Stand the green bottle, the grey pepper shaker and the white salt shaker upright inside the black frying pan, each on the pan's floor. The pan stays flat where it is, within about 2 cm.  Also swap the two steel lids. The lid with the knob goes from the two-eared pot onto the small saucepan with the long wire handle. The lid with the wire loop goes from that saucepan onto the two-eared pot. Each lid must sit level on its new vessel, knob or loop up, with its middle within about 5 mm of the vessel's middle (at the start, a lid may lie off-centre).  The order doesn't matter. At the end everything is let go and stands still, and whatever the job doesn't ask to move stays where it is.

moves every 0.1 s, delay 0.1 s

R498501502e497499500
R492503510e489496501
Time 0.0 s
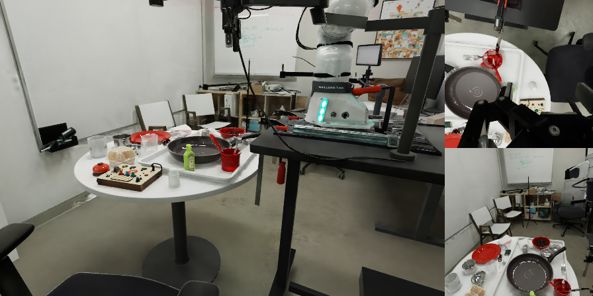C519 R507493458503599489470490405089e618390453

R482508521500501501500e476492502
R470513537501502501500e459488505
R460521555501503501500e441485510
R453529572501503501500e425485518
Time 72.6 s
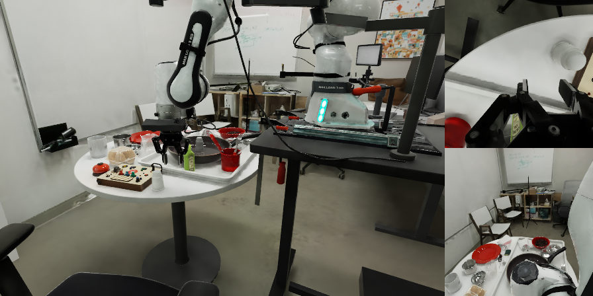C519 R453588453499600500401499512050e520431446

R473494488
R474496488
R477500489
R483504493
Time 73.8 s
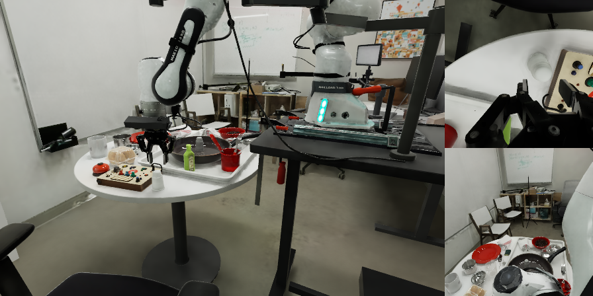C519 R441586448499600500401499512050e519435444

R494511498
R495510498
R496509498
R496509497
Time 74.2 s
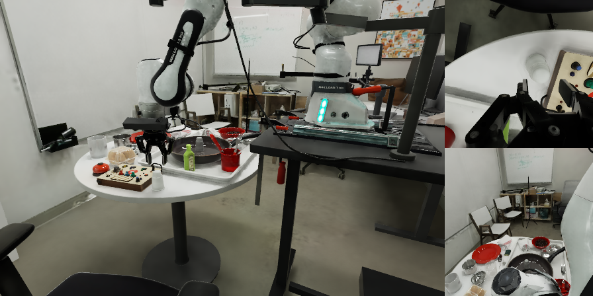C519 R440587448499600500401499512050e518436444

R496509498
R497507498
R498504499
hold
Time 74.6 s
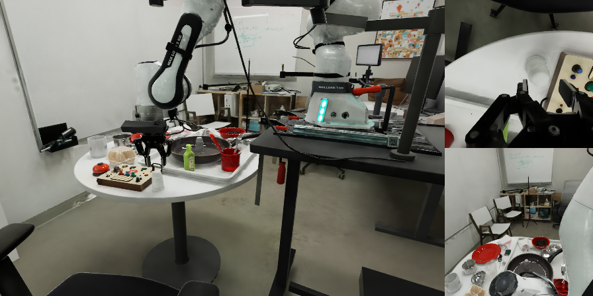C519 R439589447500600500401500512050e518438443

hold
R501498500
R501498500
R502498500
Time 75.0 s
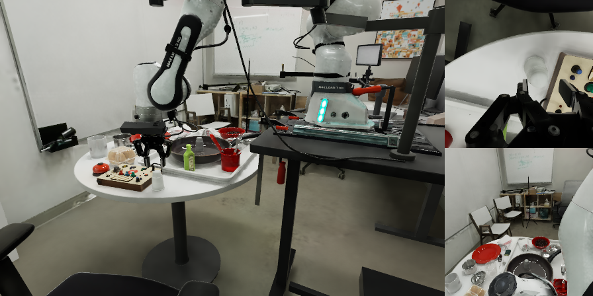C519 R439589447500600501401500512050e517439443

R502498500
R502498500
R502498500
R502498500
R502498500
R502498500
R502498500
R502498500
R502498500
R501498500
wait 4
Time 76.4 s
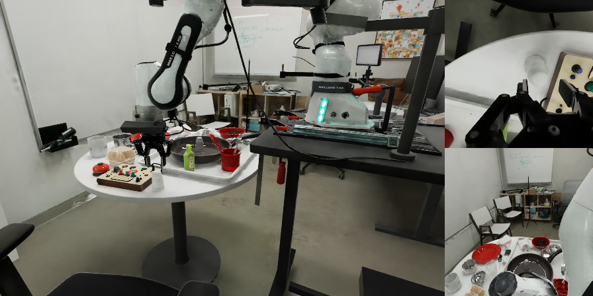C519 R439589447500600500401500512050e518439443

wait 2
R500504499
R500507500
R500510500
R500512500
R499513499
R498515499
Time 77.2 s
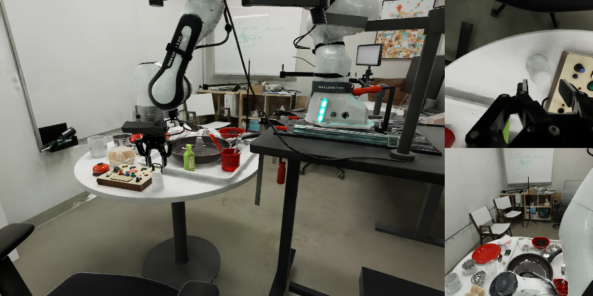C519 R440589448501600500401501512050e518439443

R497517498
R495518498
R494519498
R492518498
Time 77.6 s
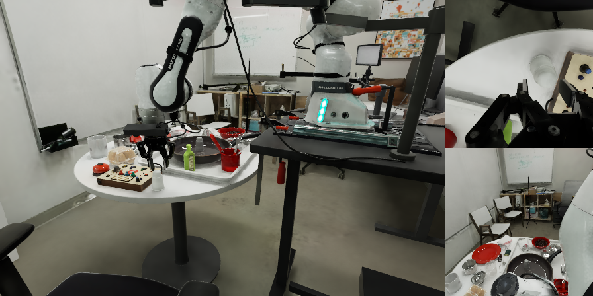C519 R442591448502600501401502512050e517440443

R490518498
R489519498
R489520498
R489521498
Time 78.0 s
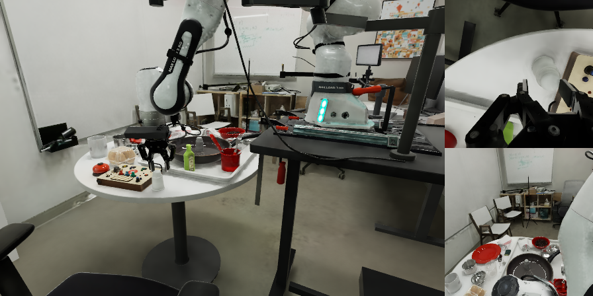C519 R443593448503600500401503512050e517441443

R488520498
R488517498500500503500
R488514498500500503500
R488512498500500503500
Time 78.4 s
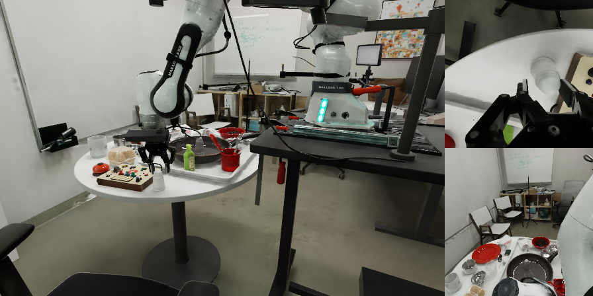C519 R442596448503600500401503512050e516443443

R489511499500500503500
R489511499500500503500
R491510499500500503500
R494508499
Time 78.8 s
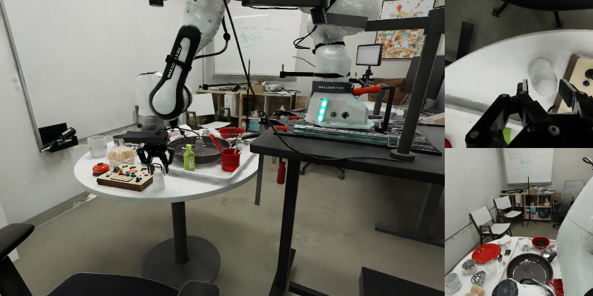C519 R441597447502600500401501512050e516445443

R496505499
R498501499
R499498500
R500497500
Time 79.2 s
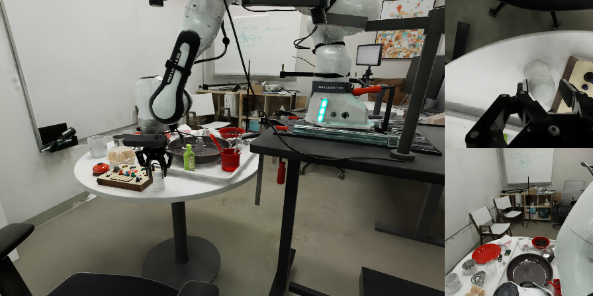C519 R439599447500600501401500512050e515447443

R501497500
R502498500
R502498500
R502498500
R502498500
R502498500
R502498500
R502498500
R502498500
R502498500
R502498500
R502498500
R502498500
R502499500
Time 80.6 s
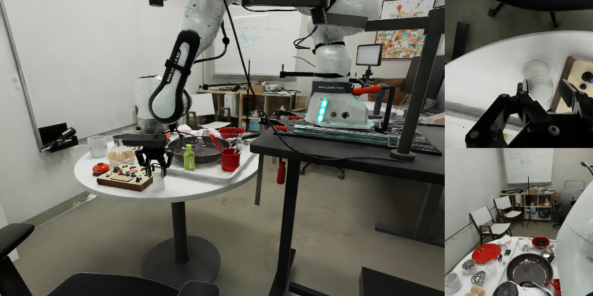C519 R439599447500600500401500512050e515447443

hold
hold
hold
hold
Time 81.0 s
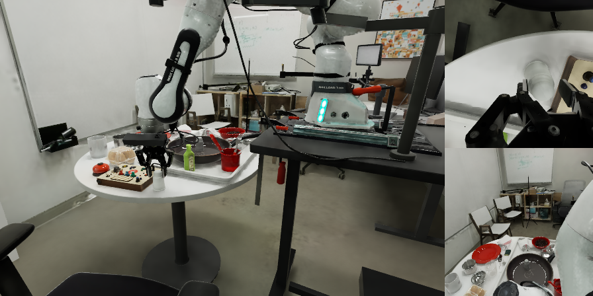C519 R440598447500600500401500512050e515447443

hold
R500500500500499500460
R500500500500499500460
R500500500500499500460
R500500500500499500464
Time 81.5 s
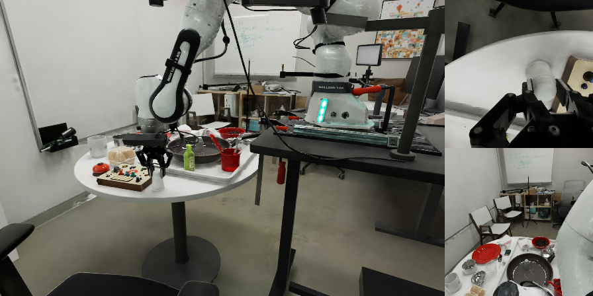C519 R440598447500600500401500512037e515447443

R500500500500499500464
R500500500500499500464
hold
hold
hold
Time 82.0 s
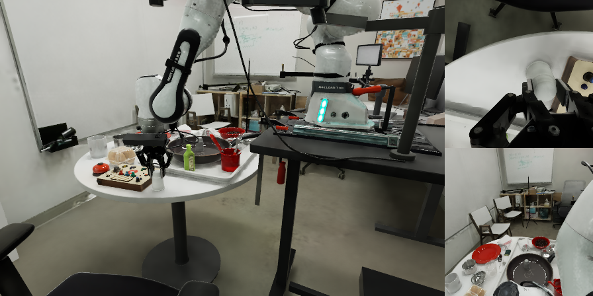C519 R440598447500600500401500512037e515447443

hold
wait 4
R500494501
R500488501
R500478500
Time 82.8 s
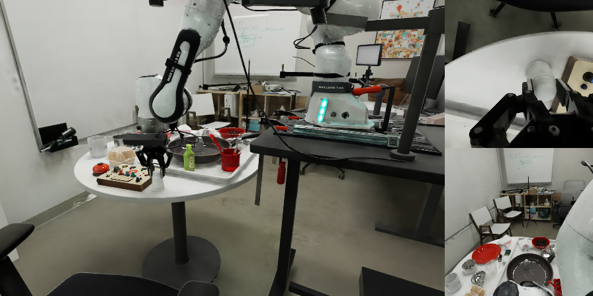C519 R440598447500600500401500512037e515445444

R500469500
R502455501
R504445501
R506438502
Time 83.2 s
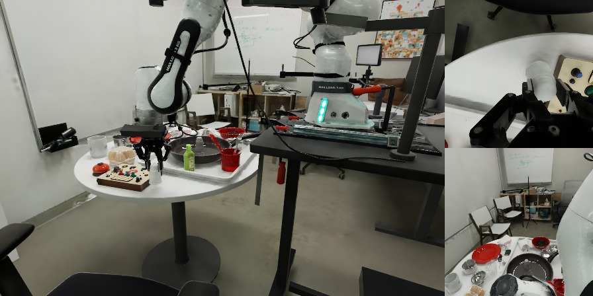C519 R438588447498600499401498512037e518438444

R508435502
R510448516502500497490
R512463531502500498490
R512477540502501498490
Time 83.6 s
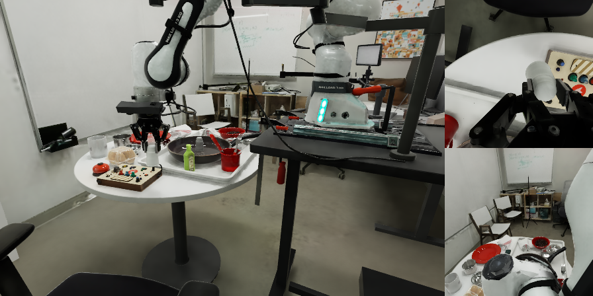C519 R438571449498600498401498512037e522427446

R511491547502500498490
R509498550
R507502550
R504502538
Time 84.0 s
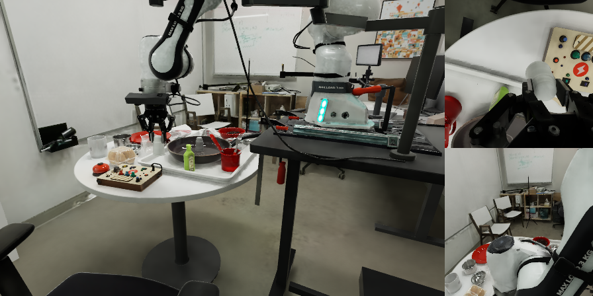C519 R441570463500600499401500512037e524423451

R504503537
R504504537
R505505542
R503504535
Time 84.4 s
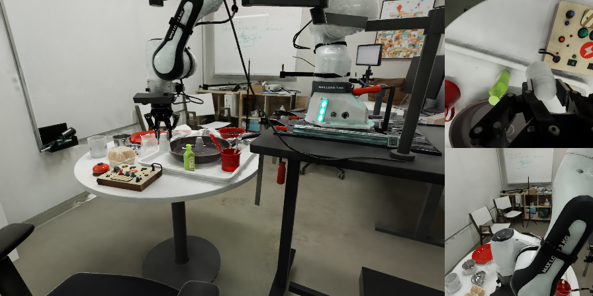C519 R443571475501600499401501512037e523423457

R505505536
R508506537
R511507540
R508506532
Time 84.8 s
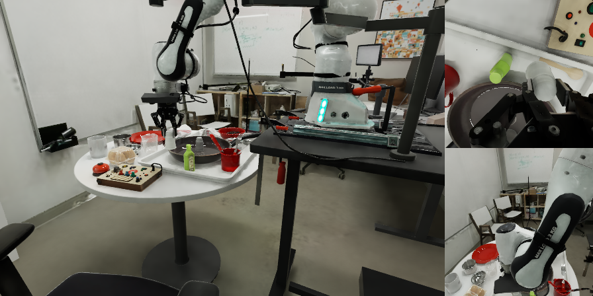C519 R447572487501600500401501512037e522423462

R511505532
R514505532
R518506535
R515504528
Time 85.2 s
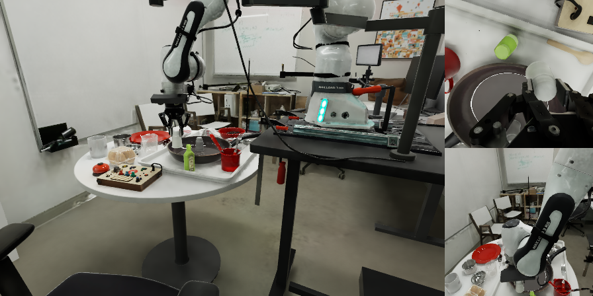C519 R452575497501600500401501511037e523423467

R516505529
R517506530
R519508533
R515507527
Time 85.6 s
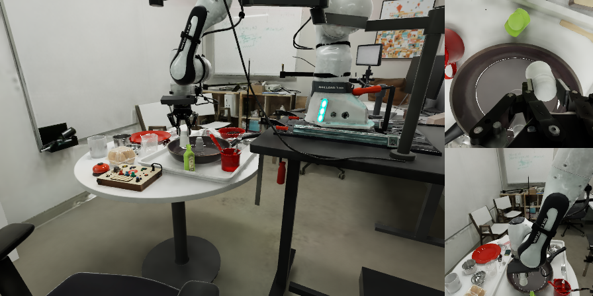C519 R459577507502600500401502511037e523423473

R511517523
R507525518
R504530515
R501534511
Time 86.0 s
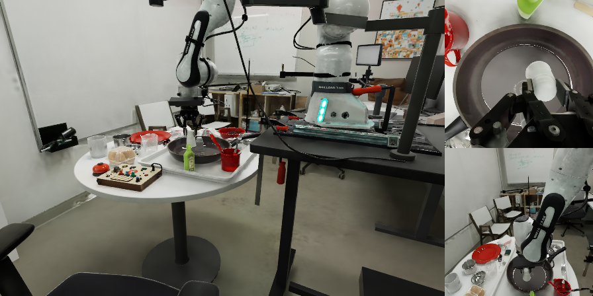C519 R464581513501600499401501511037e523425478

R497534508
R492531506
R489527505
R488524506
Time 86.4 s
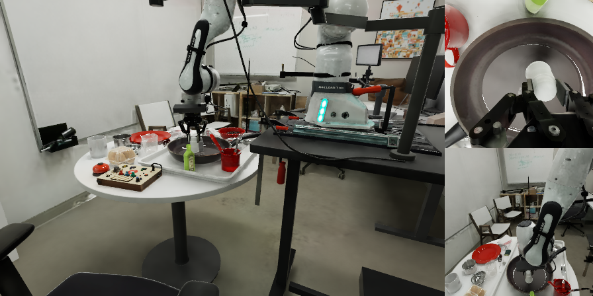C519 R466588513502600499401502511037e521429480

R488520507
R489518507
R489518507
R490519506
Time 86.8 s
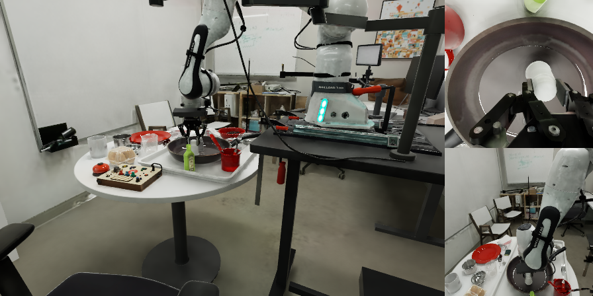C519 R466591513502600499401502511037e520432481

R490519506
R490517506
R490514506
R491512507
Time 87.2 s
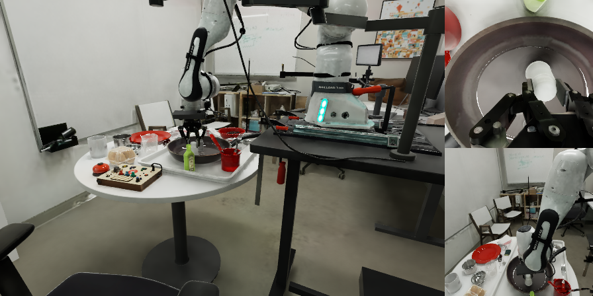C519 R466593513502600499401502511037e519434481

R491510506
R491509506
R493509505
R495507504
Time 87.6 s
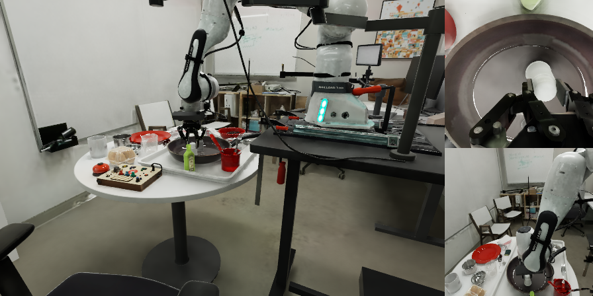C519 R464594514500600500401500511037e518436481

R497504502
R499501501
hold
R501498500
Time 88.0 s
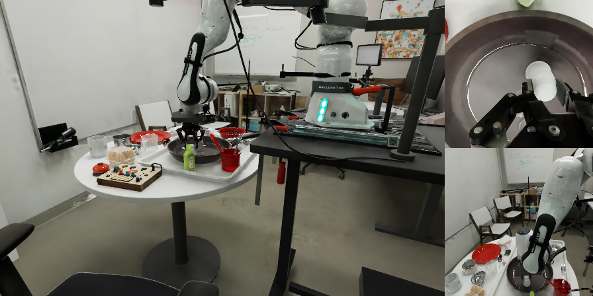C519 R463596515500600500401500512037e518437482

R501498500
R501498500
R501498500
R501498500
R501498500
R501498500
R501498500
R501498500
R501498500
R501498500
R501498500
R501498499
R501498499
R502498499
R502499499
R503499499
R502500499
R502500499
hold
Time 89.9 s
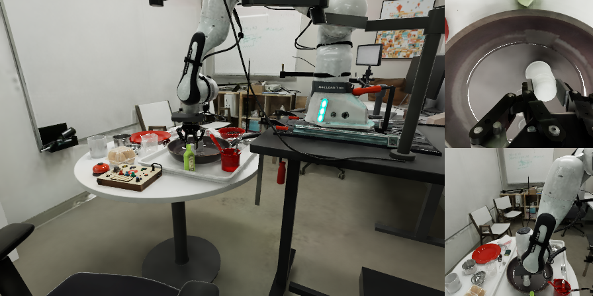C519 R463596515500600500401500512037e518437482

hold
hold
hold
R500500500500500499514
R500500500500500499514
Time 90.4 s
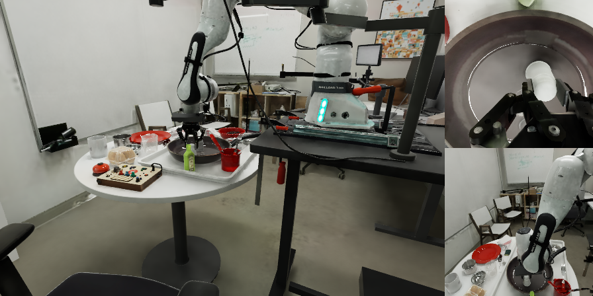C519 R464596515500600500401500512037e518437482

R500500500500500499514
R500500499499500500507
hold
hold
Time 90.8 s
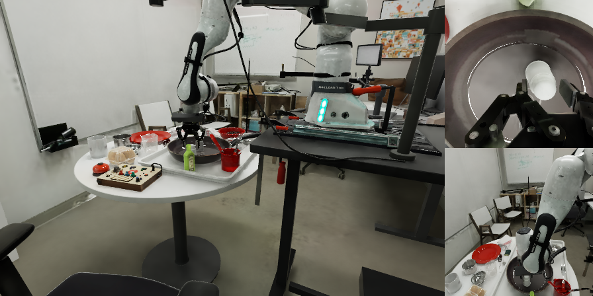C519 R463595515500600501401500511051e518437481

hold
hold
hold
hold
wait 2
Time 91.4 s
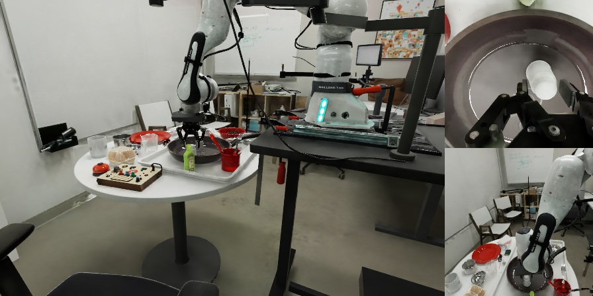C519 R464595515500600500401500512050e518437482

hold
R499493499
R499486500
R500472500
